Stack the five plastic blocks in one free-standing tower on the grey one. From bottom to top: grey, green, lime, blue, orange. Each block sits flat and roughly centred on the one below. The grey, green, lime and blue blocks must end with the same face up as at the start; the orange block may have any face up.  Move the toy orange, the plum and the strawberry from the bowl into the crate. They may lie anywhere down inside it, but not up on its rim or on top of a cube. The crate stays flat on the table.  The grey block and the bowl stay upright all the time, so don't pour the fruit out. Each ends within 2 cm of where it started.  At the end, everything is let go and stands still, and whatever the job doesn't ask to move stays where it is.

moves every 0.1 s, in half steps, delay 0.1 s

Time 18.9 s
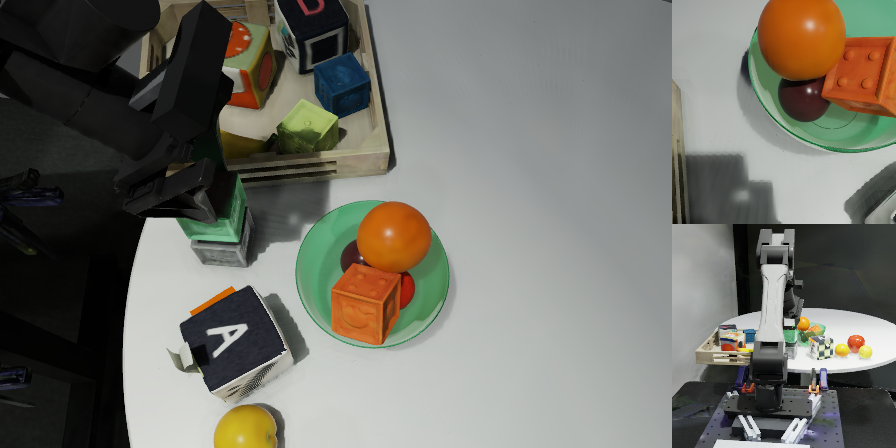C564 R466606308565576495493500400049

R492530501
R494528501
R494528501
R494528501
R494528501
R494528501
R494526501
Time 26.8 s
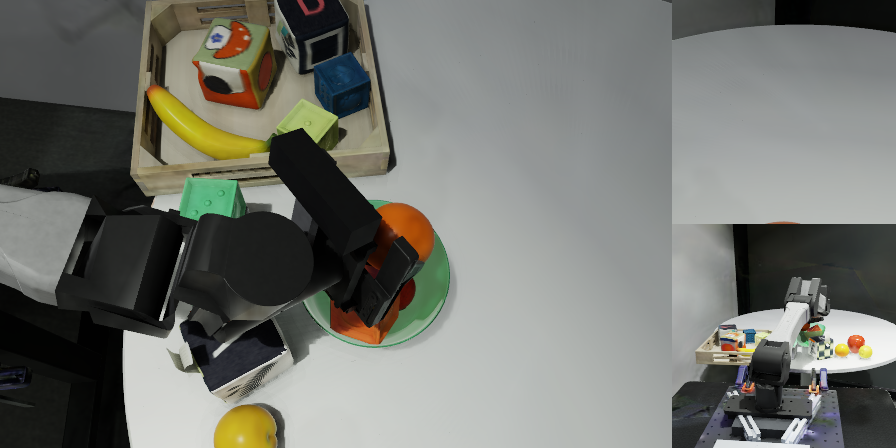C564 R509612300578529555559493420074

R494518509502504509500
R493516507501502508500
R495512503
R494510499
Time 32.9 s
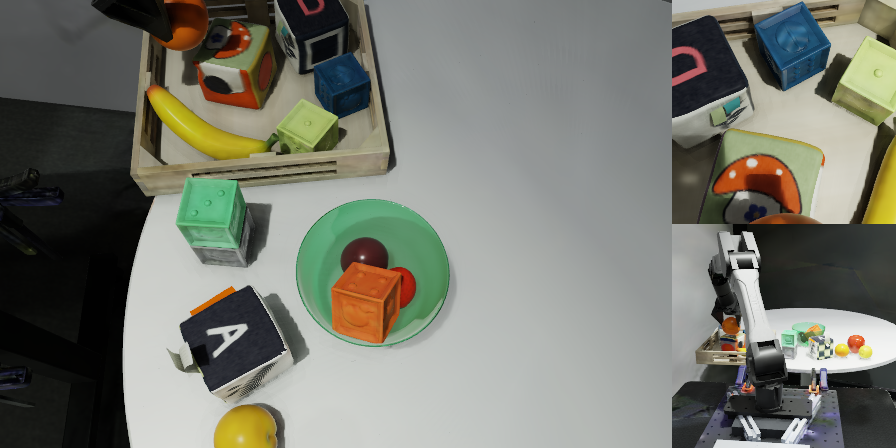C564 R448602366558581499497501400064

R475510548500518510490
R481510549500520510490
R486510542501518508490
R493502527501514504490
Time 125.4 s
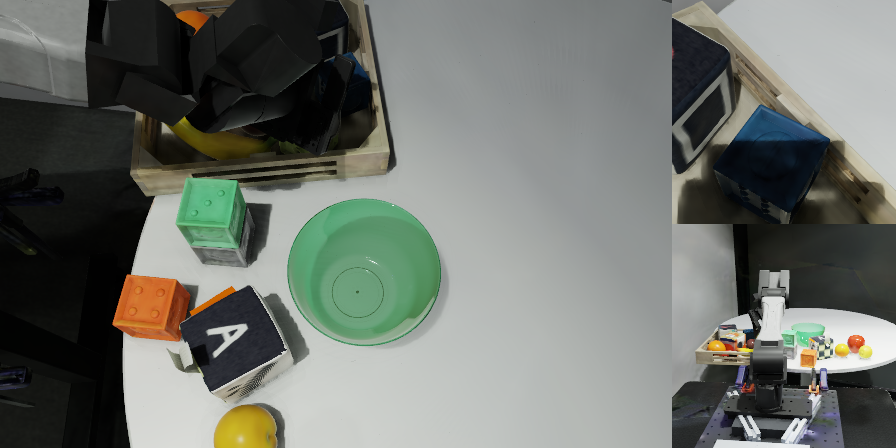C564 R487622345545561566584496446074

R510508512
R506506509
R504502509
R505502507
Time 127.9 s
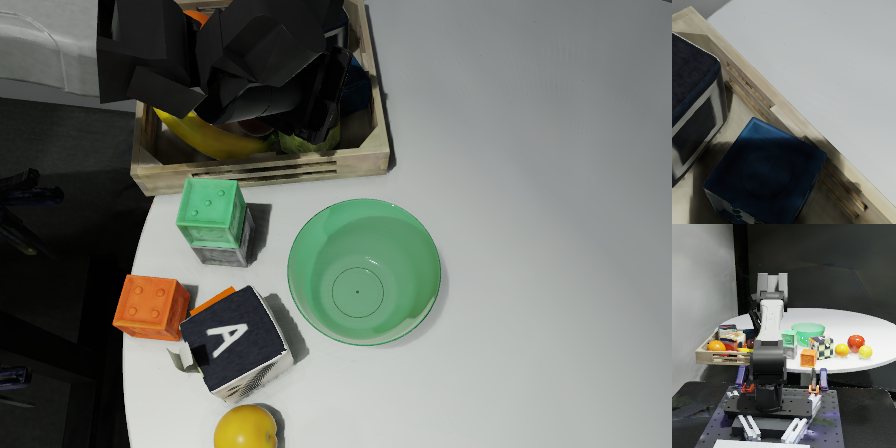C564 R489623347547561564583494445050

R496504501
hold
hold
hold
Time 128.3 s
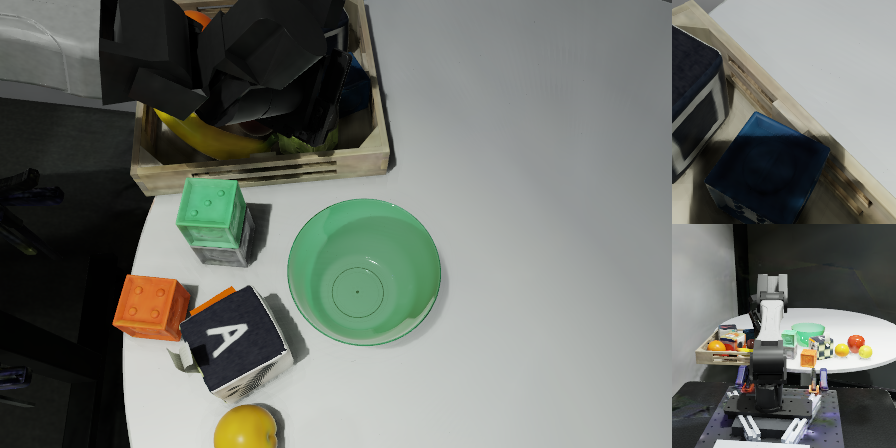C564 R488623347546561564584495445050

R503478505503500496490
R509458508503500492490
R506450509503500492490
R506444511503500492490
R501420514503502492490
R497398518503502492490
R496360522504510491490
R498332522505520487490
R504358513505518487490
R511368498505532487490
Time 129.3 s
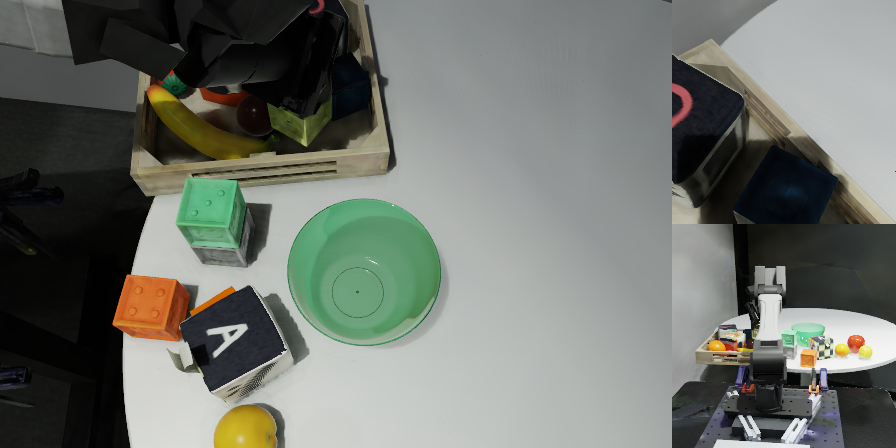C564 R486611350548560564582495444050

R513388482506544487490
R502402456507556493490
R498394435508562489490
R497388420509562485490
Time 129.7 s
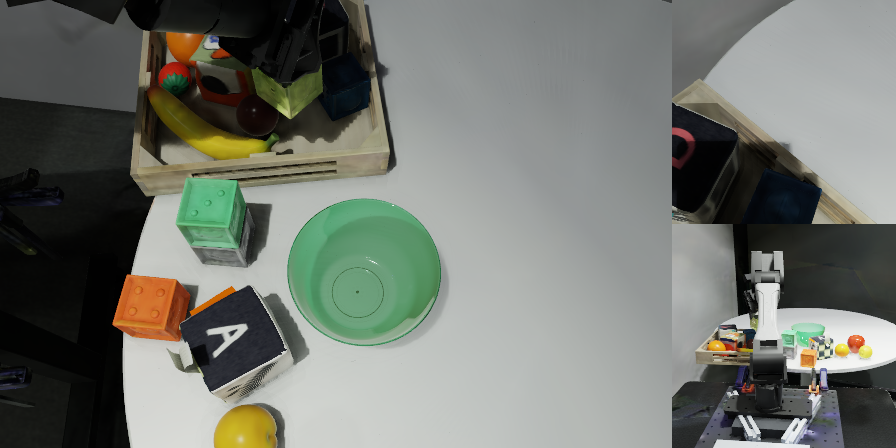C564 R484601349557561556572496431050

R494386411509562483490
R506400426508550481490
R501420419507550485490
R491438417506550489490
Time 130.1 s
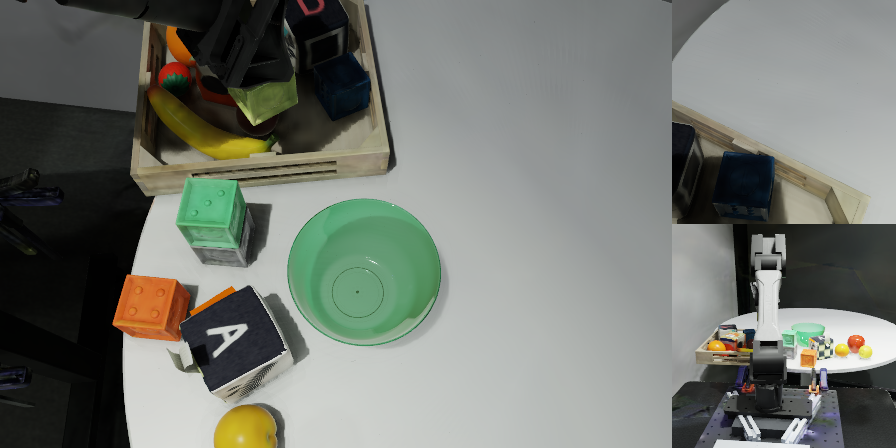C564 R480592338569560541554496416050

R485454428505542493490
R482456421505546493490
R483452416506548491490
R487452428504542489490
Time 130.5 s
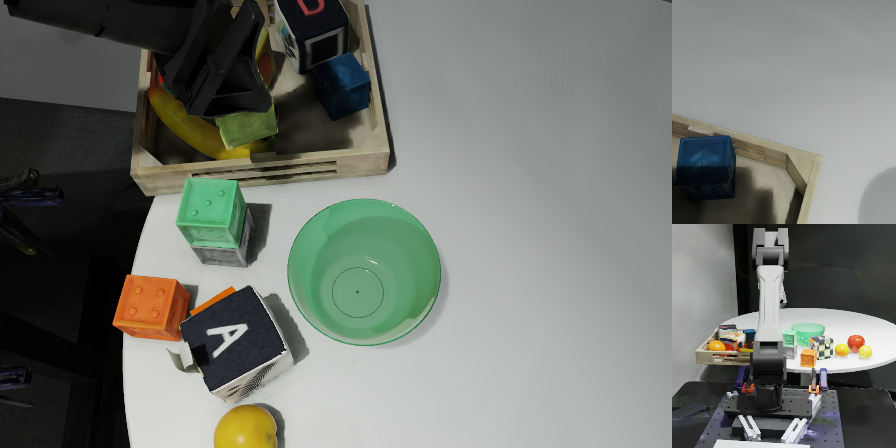C564 R476592329573562529538498408050

R486448424504544489490
R486448422505546487490
R484452434504540489490
R488462435504540489490
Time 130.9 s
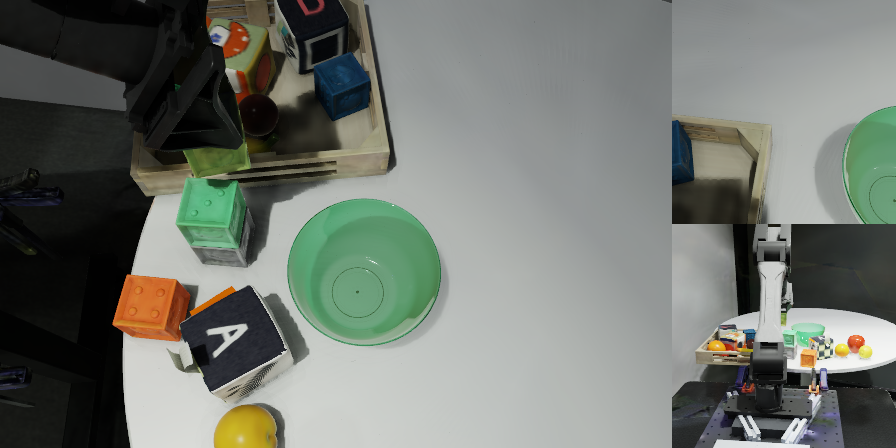C564 R471592319575564516521499402050

R493468442502538488490
R491476448502536488490
R494474454502532488490
R498474465502526488490
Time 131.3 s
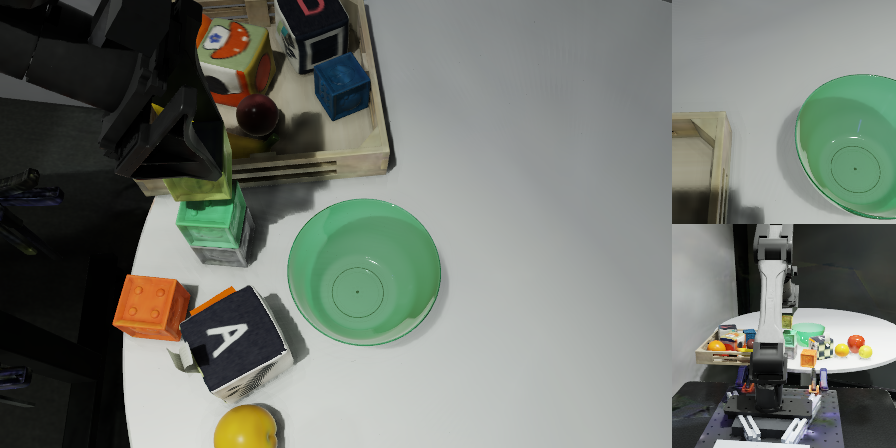C564 R468594312576565505507499400050

R503470474503522486490
R506470481503518484490
R505474485503516486490
R505476487501516486490
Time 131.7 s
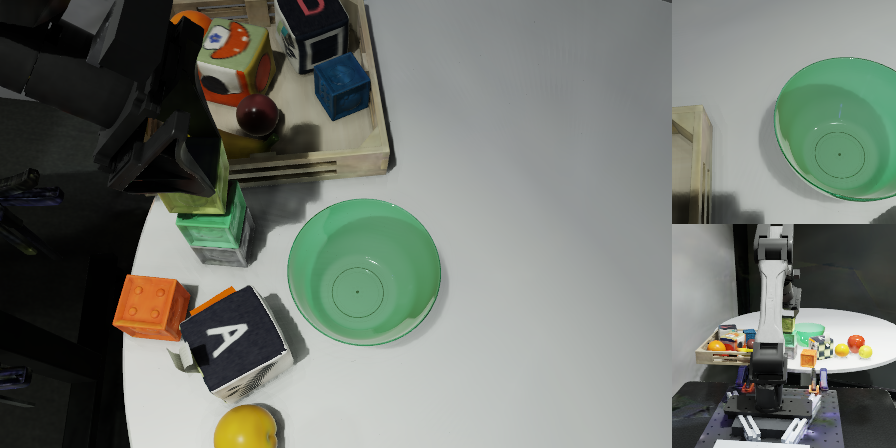C564 R467596310575566500501499400050

R506476487501514486490
R506476489501512486490
R506474491500510488490
R506470491500510488490
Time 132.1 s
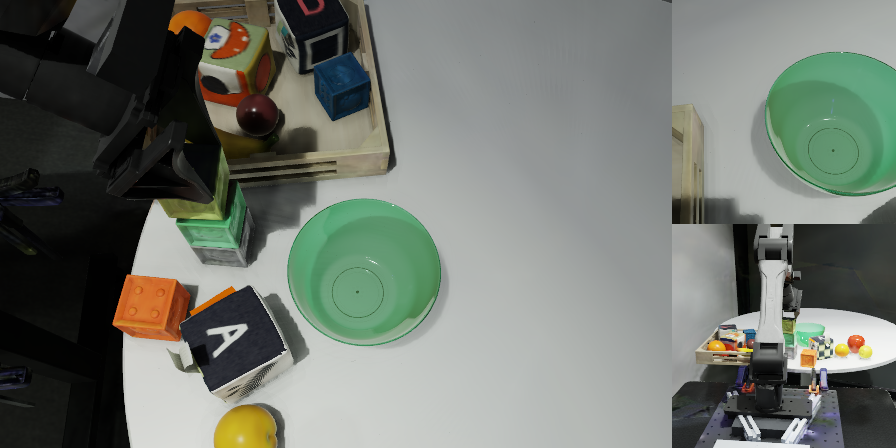C564 R467597309576565498498499400050

R506470491500510488490
R506470491502510488490
R506470491502508488490
R505470493502506490490
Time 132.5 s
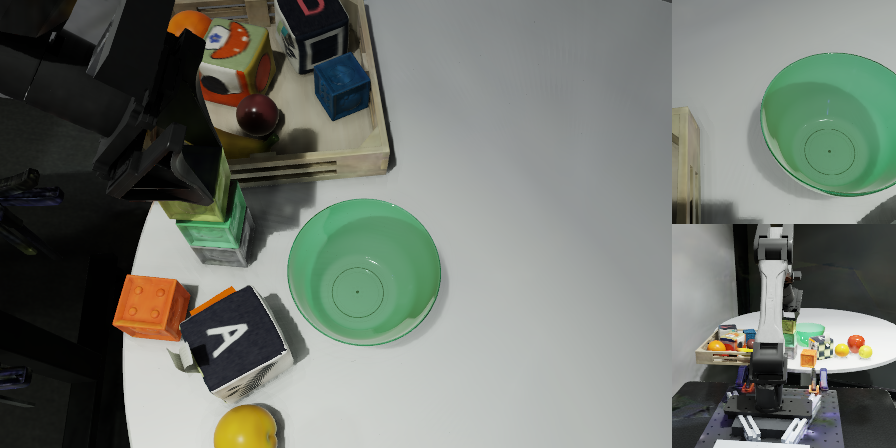C564 R467597309576565496496499400050

R505472497500504490490
R504478499499502492490
R502490498
hold
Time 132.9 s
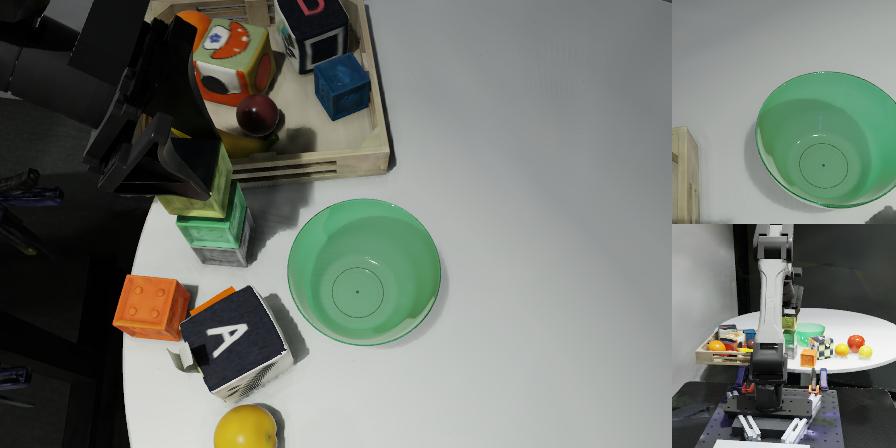C564 R468593308579561495493500400050

R498508500
R496508501
R496508501
R498508502
R498506500
R498506500
R498506500
R498506502
R498506502
R498506500
R498506500
R498506500
R498506502
R498506502
R498506502
R502510500
R504514501
R504520501
R502526500
R500530500
R502526500
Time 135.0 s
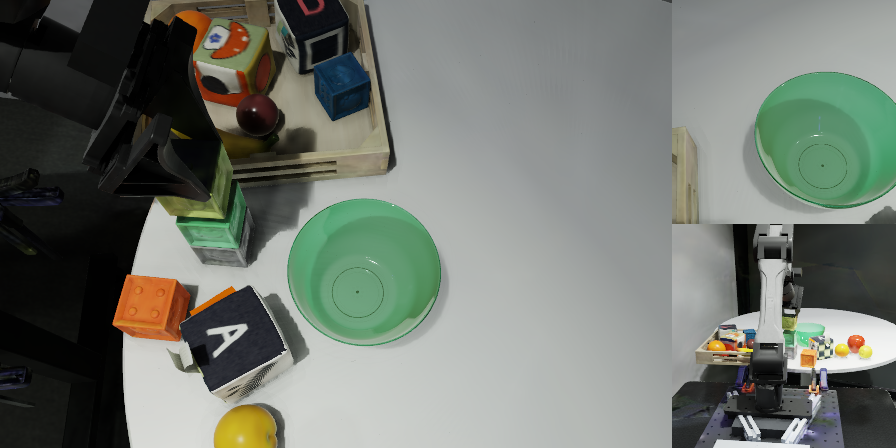C564 R468594308579561494493499400050

R506516501
R512508502
R512504502
R512504502
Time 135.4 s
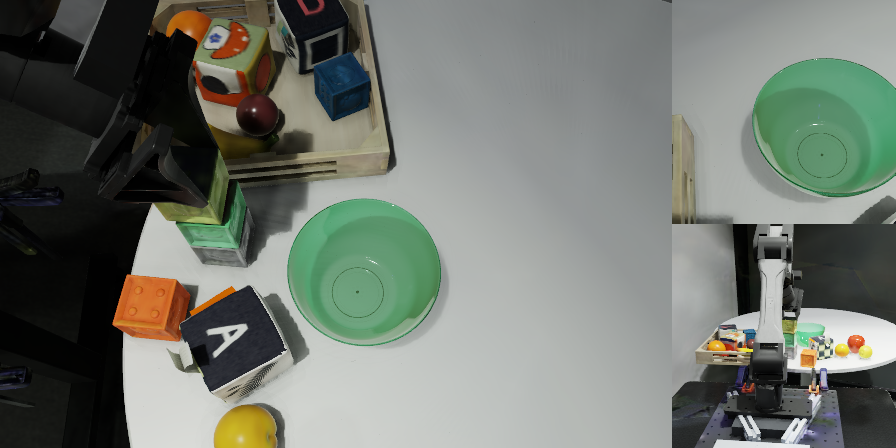C564 R467597308578562494493499400050

R509504504
R508506503
R506504501
R502502500
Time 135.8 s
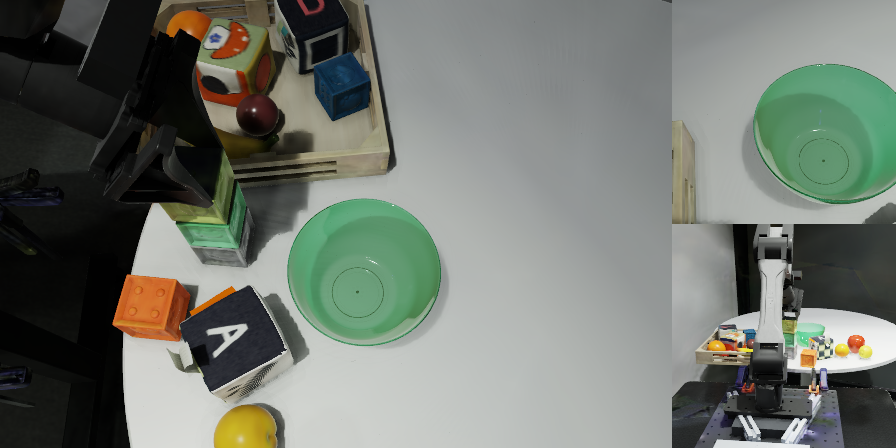C564 R468597308579561494493499400050

hold
hold
hold
R500498500500500502525
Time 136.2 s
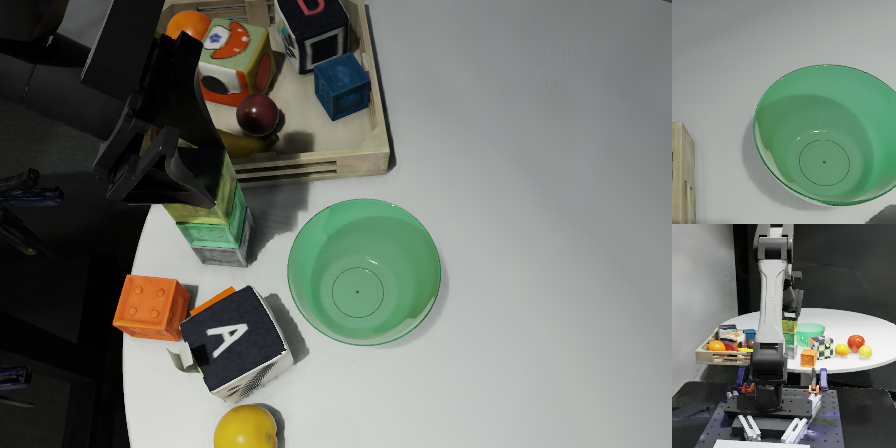C564 R468597308579561494493499400050

R500498500500500502525
R500498500500500502524
hold
hold
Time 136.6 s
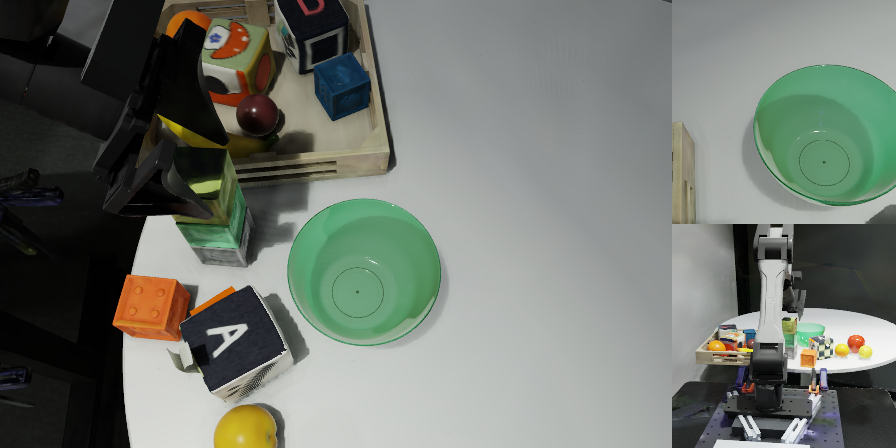C564 R468597308579561494493499400075

hold
R484464501
R467428500500500500500
R464422510502492500500
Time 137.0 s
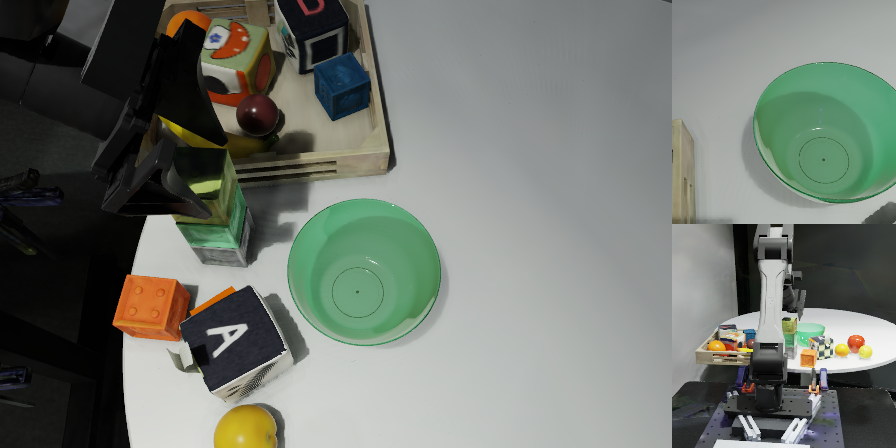C564 R467597308578562494493499400074

R470418521503484496500
R489432547503476494500
R503456570502470498500
R514474590502466498500
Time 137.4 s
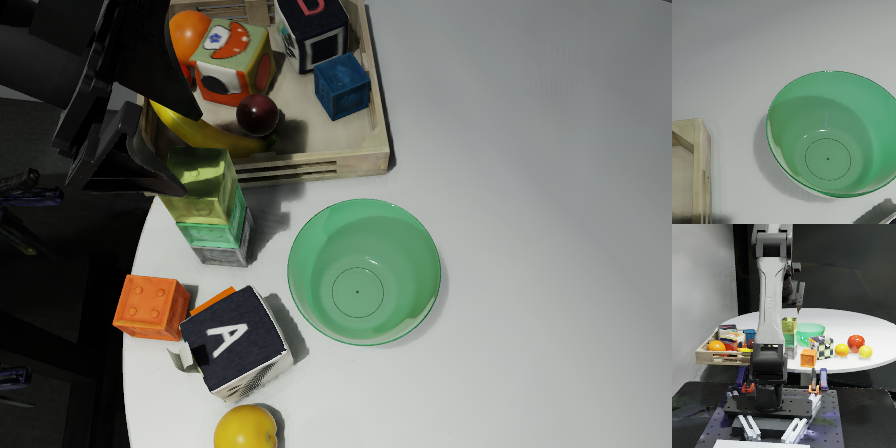C564 R464588310578562499499500400074

R523486596503466496500
R523506594502466498500
R513516561502476500500
R516526556502478500500
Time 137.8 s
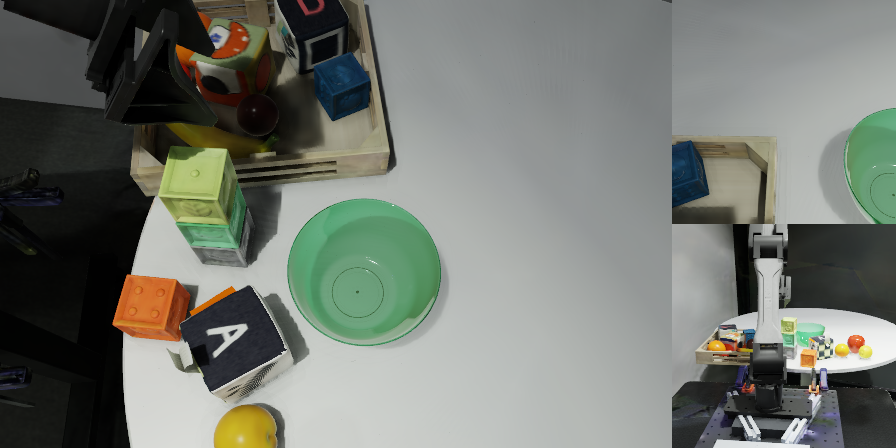C564 R468585325579560513516501401074

R522528559503478496500
R534532571503474492500
R529522560503478492500
R529526562504476491500
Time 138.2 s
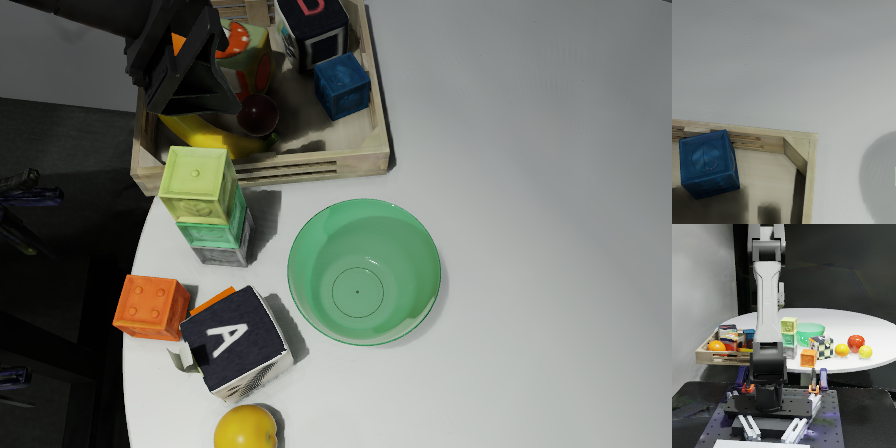C564 R470592333576562522526502403074

R531528561504476491500
R536532558504476489500
R531532553504478491500
R522528545503480492500
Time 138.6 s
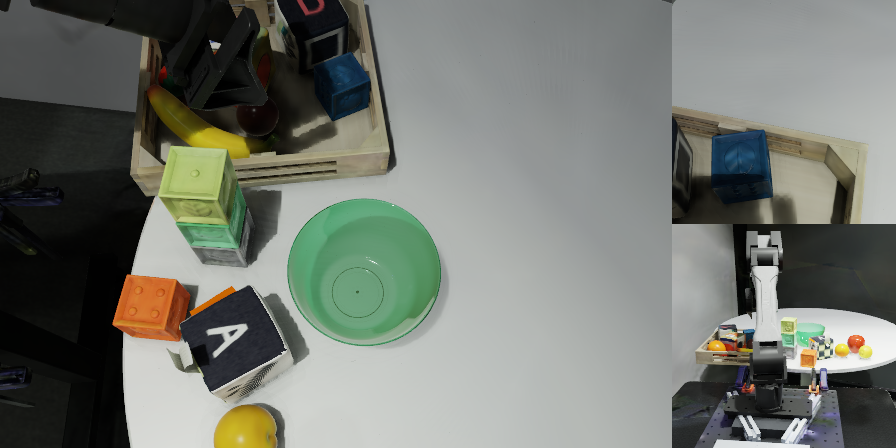C564 R474600341573561530536503407074

R522518537504484491500
R523508531504488491500
R522504526504490491500
R520502524504490491500
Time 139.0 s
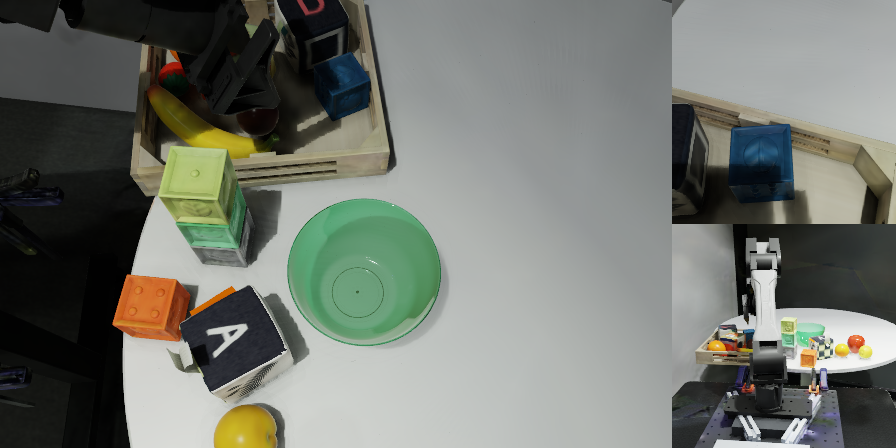C564 R475606345570562536542504410074

R516504521503492492500
R514504521501492492500
R514506521501492492500
R514506521501492492500
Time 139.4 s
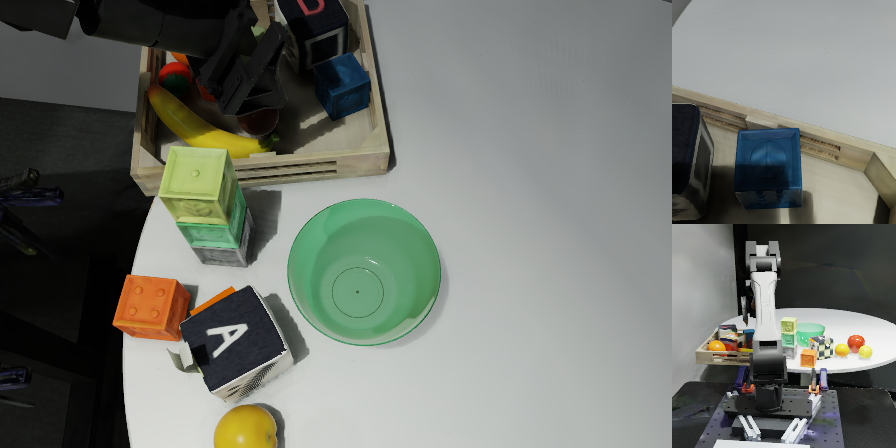C564 R476608347570561538545504411074

R513502519503494492500
R512496512503496494500
R512490510503496494500
R512488510503496492500
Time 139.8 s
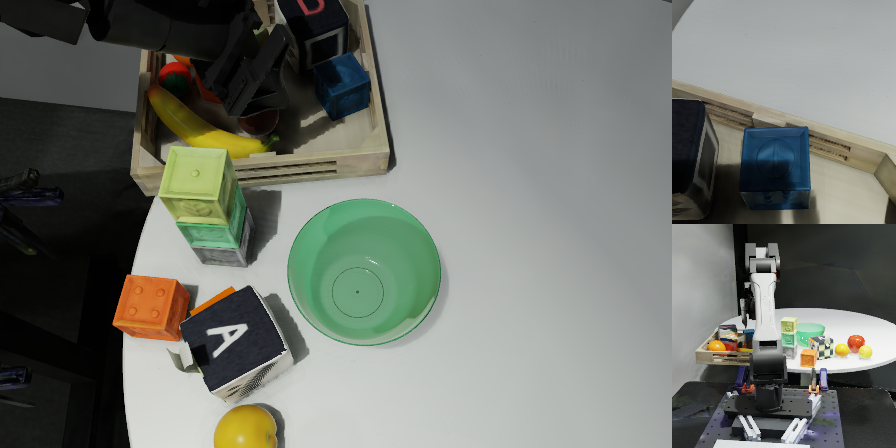C564 R476610349569561539547504412074

R509492508501496494500
R507496507
R505498505
R505498505
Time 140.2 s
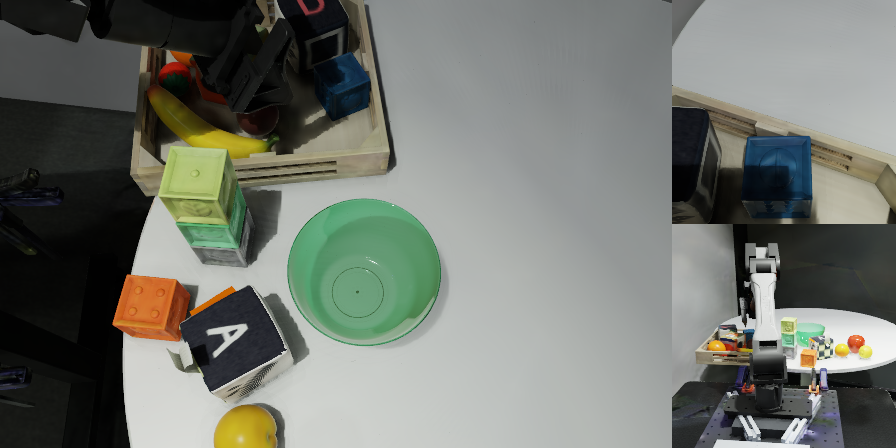C564 R477609349569560540548504412074

R503498505
R502496502
R502496502
hold
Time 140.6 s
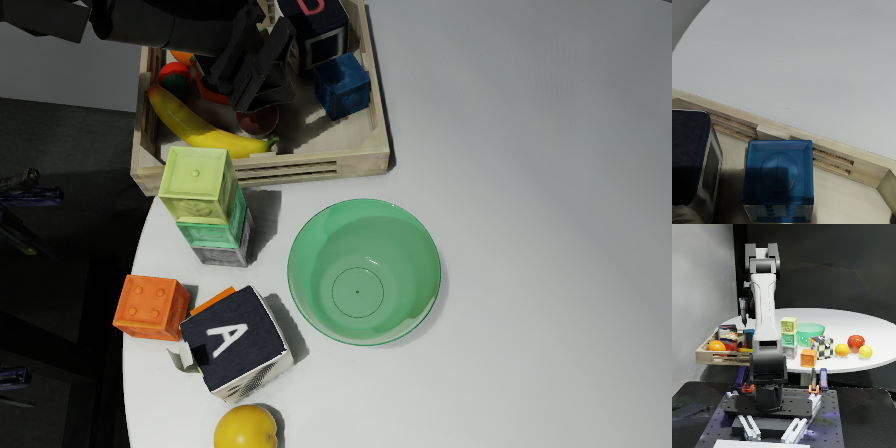C564 R478609350570559541548503413074

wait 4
R517518509499504504492
R533536520497506508492
R545552531497506508500
R537564529494506513500
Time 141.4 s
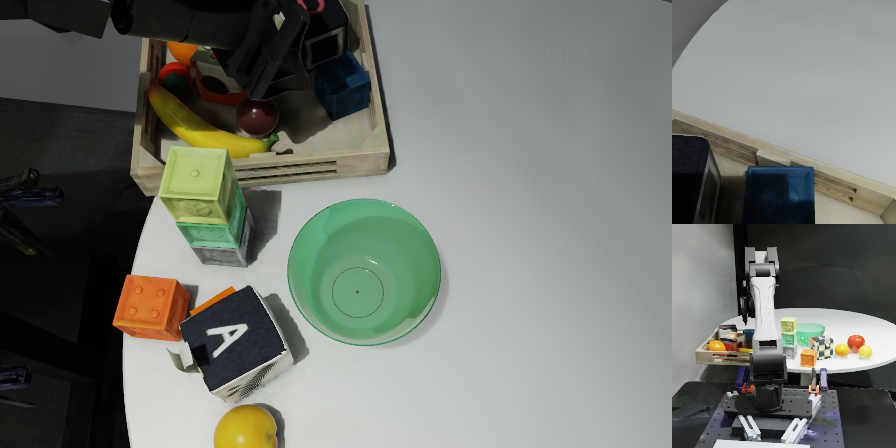C564 R484609353571556542549503413064

R519562518493506515500
R511552504495508513500
R505542495496508509500
R507536493499508508500
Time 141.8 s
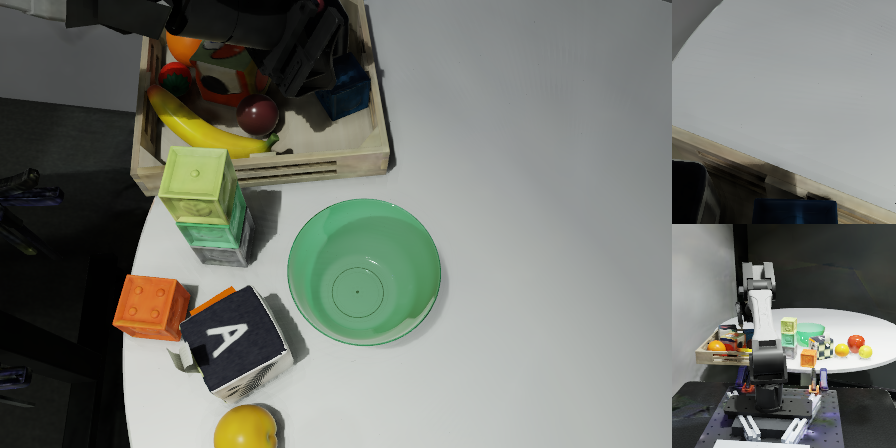C564 R489616359570557542550502414066

R509536496499508508500
R505538495499508508500
R499540494496506509500
R495540493496506511500
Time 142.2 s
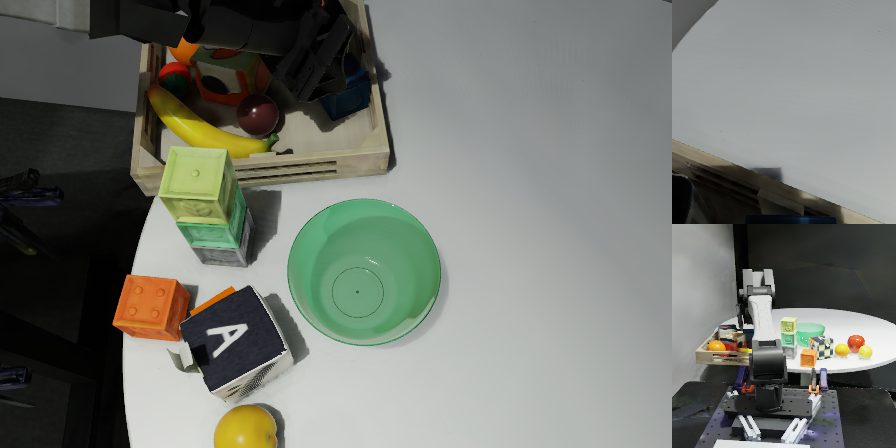C564 R492619360571556542550502413066

R493532493496506509500
R495528493499506508500
R497526493499506508500
R501530494499506508500
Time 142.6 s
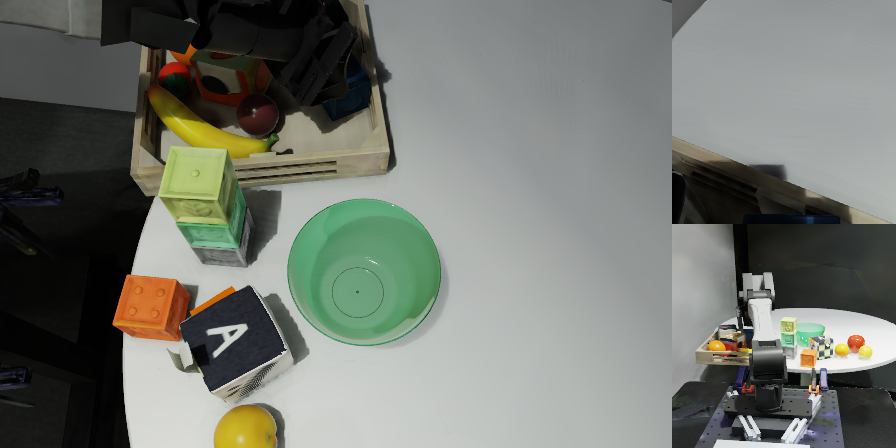C564 R493622360571557542550502413066

R499530494499506508500
R491528492498506510500
R488524490496506509500
R489520492496506509500
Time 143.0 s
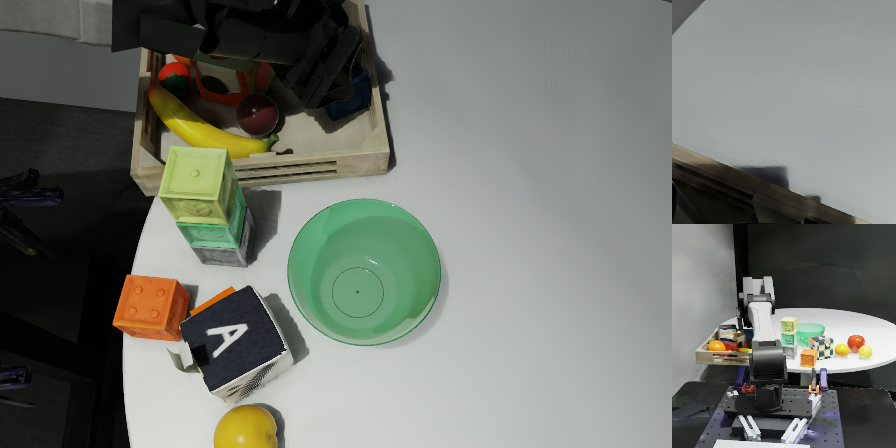C564 R495623361571556542550502413066

R489518492499506508500
R490518490499506508500
R490518490499506508500
R490518490497504508500
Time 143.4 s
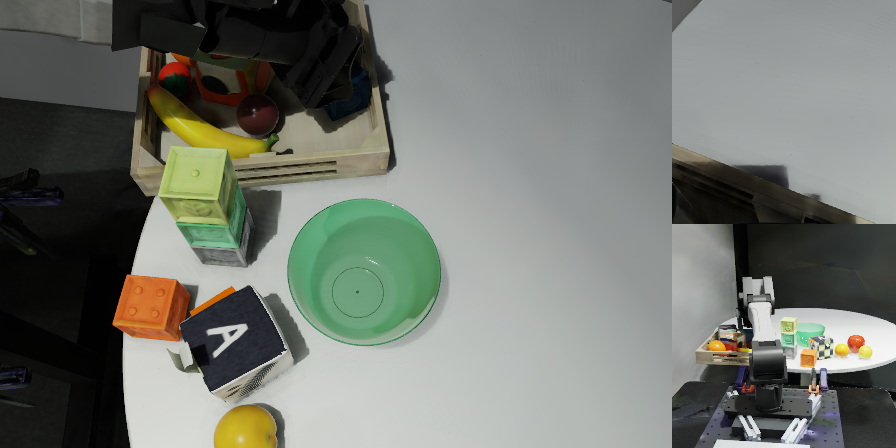C564 R494623361571557541549502413066

R491516492497504506500
R493512495
R496508497
hold
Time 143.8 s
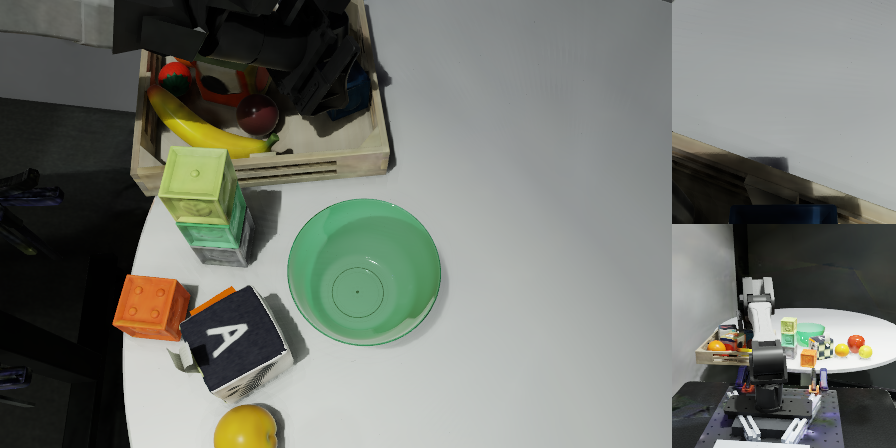C564 R493626359570560539547502412066

R504490503
R506488503
R506488503
R506488503
R506490503
R506490503
R506490503
R506490503
R506490503
R506490503
R506490503
R504490501
R504494501
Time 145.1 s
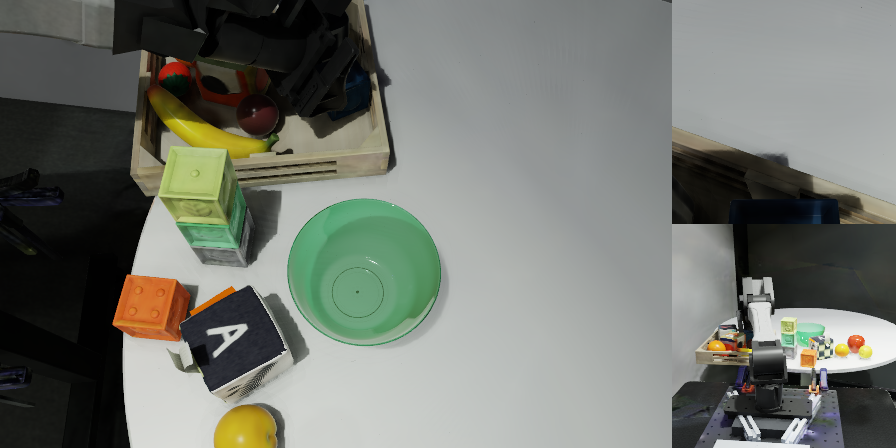C564 R493626360570560539547502412066

R502496500
hold
R500496500500498500460
R500496500500498500460
